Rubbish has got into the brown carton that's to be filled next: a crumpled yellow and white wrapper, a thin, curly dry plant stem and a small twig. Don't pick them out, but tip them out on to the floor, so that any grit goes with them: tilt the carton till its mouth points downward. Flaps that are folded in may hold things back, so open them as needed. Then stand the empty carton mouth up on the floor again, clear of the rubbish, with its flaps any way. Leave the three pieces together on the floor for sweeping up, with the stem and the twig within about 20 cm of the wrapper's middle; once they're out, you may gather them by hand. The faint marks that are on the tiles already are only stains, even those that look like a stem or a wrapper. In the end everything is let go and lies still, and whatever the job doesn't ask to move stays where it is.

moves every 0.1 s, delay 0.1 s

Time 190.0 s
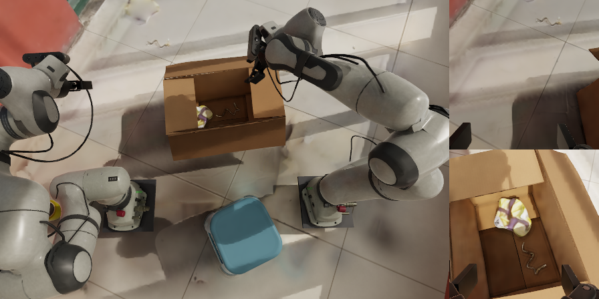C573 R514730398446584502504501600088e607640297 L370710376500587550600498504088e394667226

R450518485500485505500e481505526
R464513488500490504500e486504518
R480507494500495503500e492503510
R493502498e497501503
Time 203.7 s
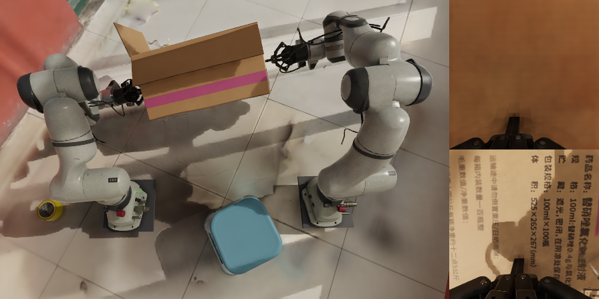C573 R544748431404526489522546414000e608658343 L415772410597481514479455586000e374680357

R473480511482501495500 L501484519482505493500
R474478509483501495500 L502482519483505494500
R474476508482501495500 L502480518483505494500
R474476509482502496500 L503480517483505494500
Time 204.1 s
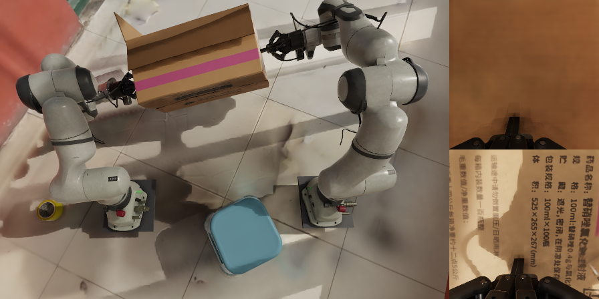C573 R538739437406530487520520404000e606658343 L411767417596477514481481596000e371682357

R475479508482502496500 L503481515483505494500
R476481507482502496500 L504482514483505494500
R478487504482502496500 L506486512483505494500
R480491502482502496500 L507489510483506494500
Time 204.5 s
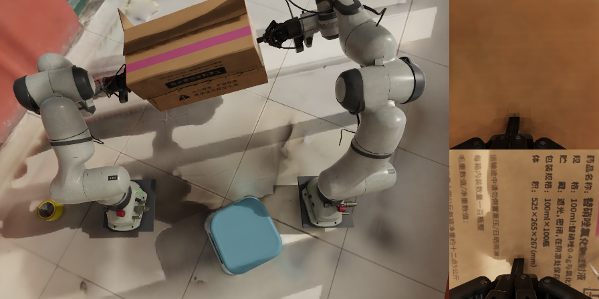C573 R534731442407532484514493401000e605659344 L407762422595474516486508599000e369682357

R481495500482502496500 L508492509483506495500
R481495501482502496500 L508492509483506495500
R482495499482502497500 L510491507482506495500
R484495497481502497500 L511490505483506495500
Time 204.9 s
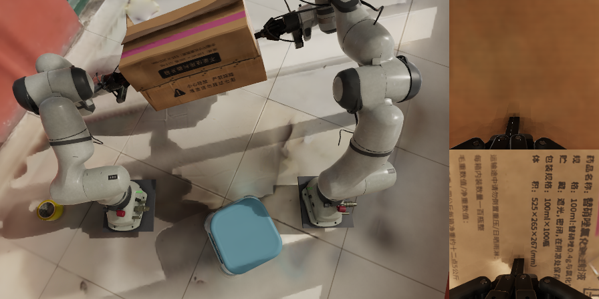C573 R532728445407533482507467406000e604660346 L406761424595473516494535593000e368683357

R486496495481502497500 L512489504483505496500
R487495495482502497500 L512488503483506496500
R487492496482503497500 L513485504482506497500
R487491497482503498500 L513484505482506496500
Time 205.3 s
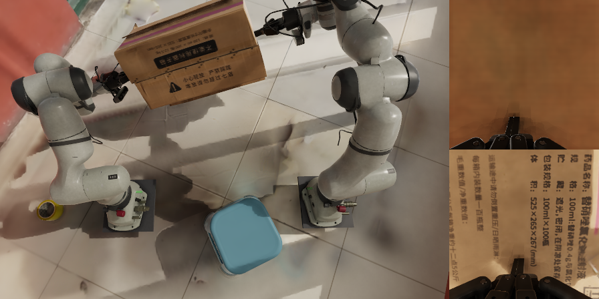C573 R532726445408532479499442418000e604661347 L406759425595473516503558581000e368681356

R487488500482502498500 L513481507483505496500
R487486501481502498500 L513479508483505496500
R487488501485502498500 L514482507486505498500
R486491499490501499500 L514484506490504498500
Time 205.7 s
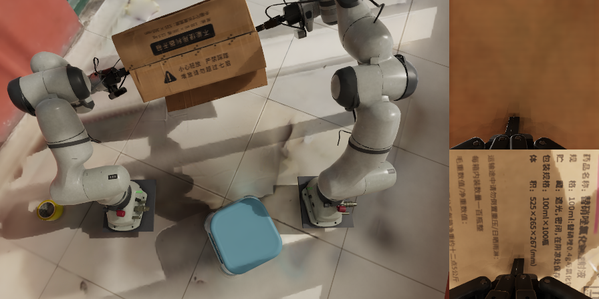C573 R533721447407530477492424435000e605663349 L406754428595473517510576564000e368678354

R486496497495499500500 L513490503495502498500
R486499496 L514494501
R486501495 L514495500
R487501494 L513494501
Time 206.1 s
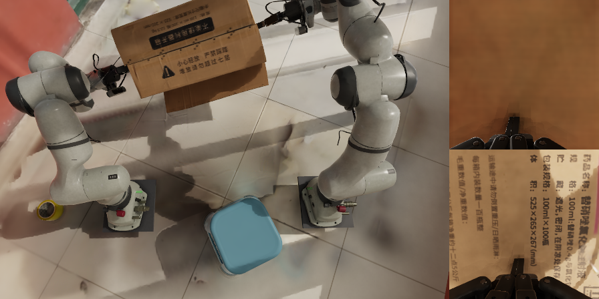C573 R533720448407529476491422439000e605663349 L406753428595473518511579560000e368677354

R487500494 L513494501
R487500494 L513494501
R486500494 L513494501
R486500494 L513494501
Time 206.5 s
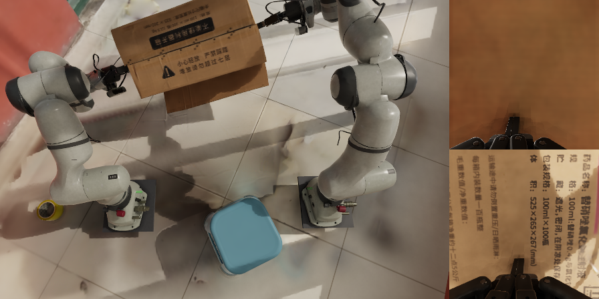C573 R533720448407529476491422439000e605663349 L406753428595473518511579560000e368677354

R486500494 L513494501
R486500494 L513494501
R486500494 L513494501
R486500494 L513494501
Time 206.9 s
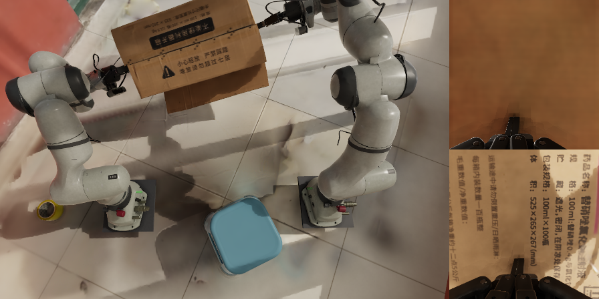C573 R533720448407529476491422439000e605663349 L406753428595473518511579560000e368677354

R486500494 L513494501
R486500494 L513494501
R486500494 L513494501
R486500494 L513494501
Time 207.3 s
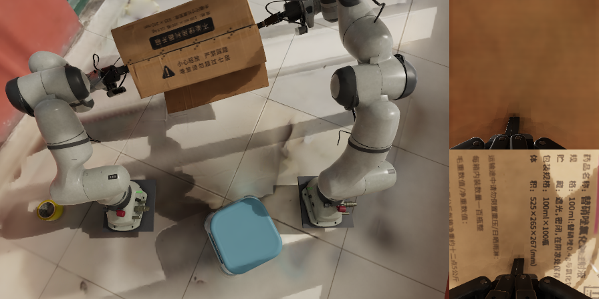C573 R533720448407529476491422439000e605663349 L406753428595473518511579560000e369677353

R488500490503498502500 L513489498505501501500
R489500486507497504500 L513485494508500503500
R492500479512496507500 L513478487513499506500
R492500476515496508500 L514474482516498507500
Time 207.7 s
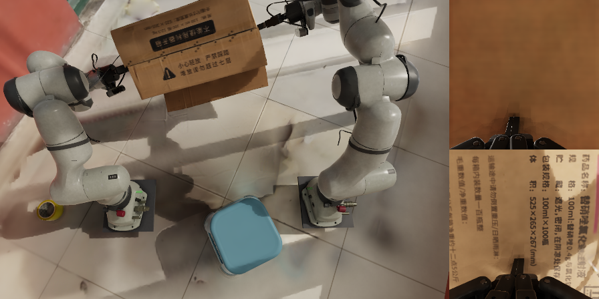C573 R534719445407528477496428430000e605661347 L406749426595475517506572569000e369673350

R493501475516496509500 L515473479517498507500
R493500476517496509500 L516474479517498507500
R496502478517496509500 L520477481517498507500
R500505479516496508500 L524478483517499508500
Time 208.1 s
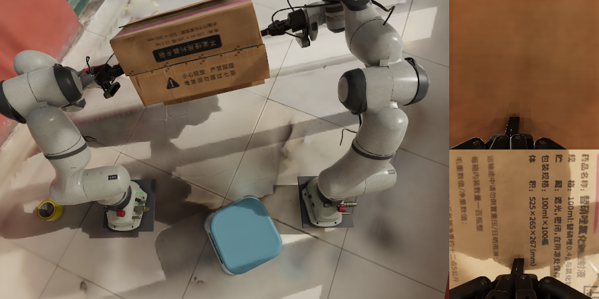C573 R537720437405523479506448415000e607656342 L407740419597481517495553585000e372662341

R506507481516497509500 L531482486517499508500
R510509482517497510500 L535484487517500508500
R512511484517497510500 L538486488517500507500
R512511484516496509500 L539487487517500507500
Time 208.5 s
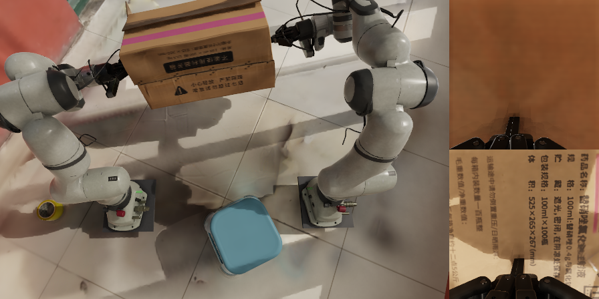C573 R546725432403517482513472405000e611655340 L415734414598489515488529595000e376653332

R512513485517497508500 L540493487517500506500
R513517484517497507500 L541499486518500506500
R513520483517497506500 L541507488517500505500
R512519484516497506500 L540511489516500504500
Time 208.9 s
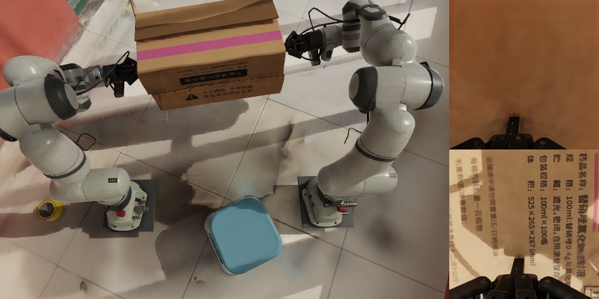C573 R557732428402513484516498401000e614656341 L426734409599494515486502599000e380649325

R512519485516497506500 L540512489516500503500
R512519484516497506500 L540512488517501503500
R512519484516497505500 L540513488516501503500
R511519484515498505500 L539514488515501503500
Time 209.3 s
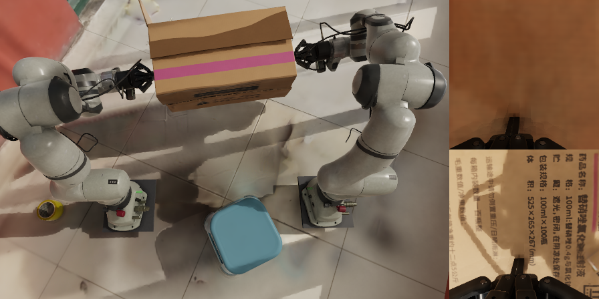C573 R568742424402511487516523404000e618658344 L437740404599496514486478596000e383648325

R511519485515498505500 L538516489515500503500
R511518485515497505500 L538517489515501502500
R511518485514497504500 L538518490515501502500
R511518486514497504500 L537519490515501501500
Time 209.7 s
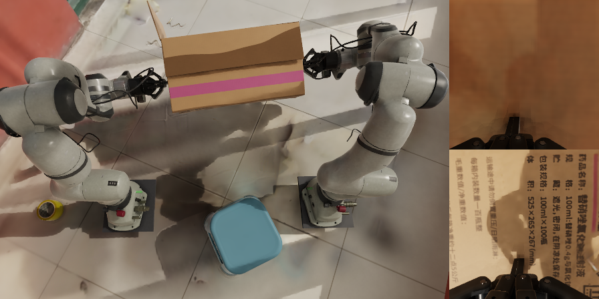C573 R579751420401510489514544411000e622661347 L448748400599497513487456589000e386649327

R511518486515498504500 L537519490515500502500
R511519485515497504500 L537518489515501502500
R511518485514497504500 L537517490515501502500
R511517486514497504500 L537517490515501501500
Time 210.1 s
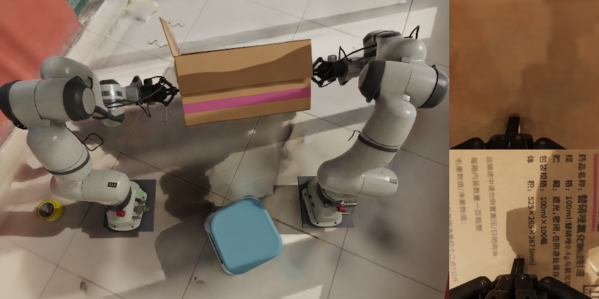C573 R589760416401509491513563423000e627666350 L458756396599498512490437577000e390652332

R512518487515497505500 L537519490514500501500
R512518486515497505500 L538518489514500501500
R512518486514497505500 L537516490515501502500
R512518486515498504500 L537516490516501502500
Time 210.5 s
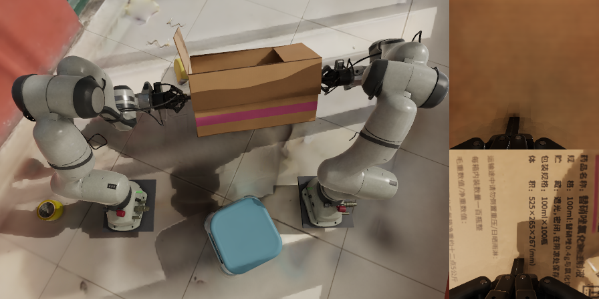C573 R599768412401507493510579439000e633672354 L469765391599499512492422562000e394656337

R511517486515497504500 L537517491515500502500
R511517486515497504500 L538518490515500501500
R512518487515497505500 L538517490515501501500
R512519487514498505500 L537517491515501501500
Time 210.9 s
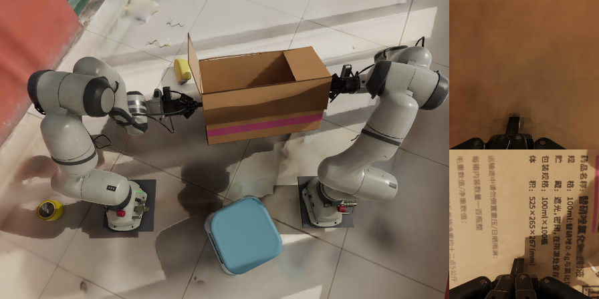C573 R609777408400506494508591459000e639679356 L479774386599500511495410543000e399661341

R511520487514497505500 L536518492515500502500
R511520488515497505500 L536518491516500502500
R508521489516497505500 L534519492516501502500
R506521490515498505500 L531520494515501501500
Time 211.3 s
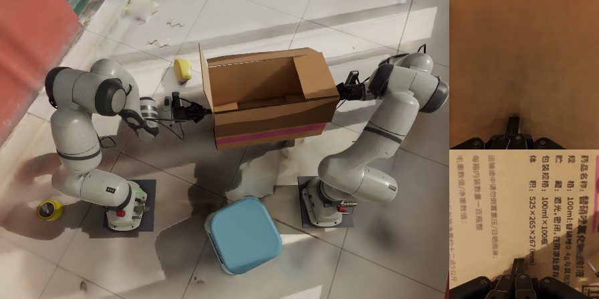C573 R619786405400504495505598480000e646687358 L489783382599501511499402521000e405667346

R498513492509498504500 L523512497509500500500
R494511494506497503500 L519510498507500499500
R492511495507497503500 L517508499508501500500
R493515494507497503500 L519512499507501500500
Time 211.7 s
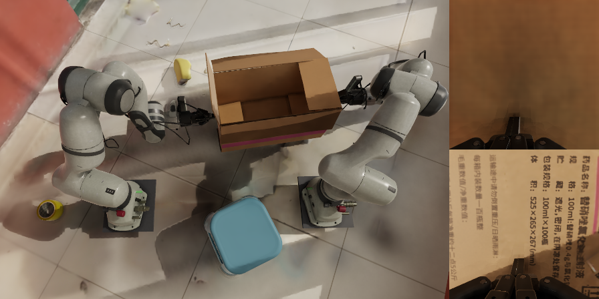C573 R623793403400503494503600493000e650694359 L492790381599501511501400508000e408672350

R493512494505498504500 L519509499505500500500
R492507496503498503500 L517504500504500499500
R489504497502498502500 L515502500
R488505496501498502500 L514503500
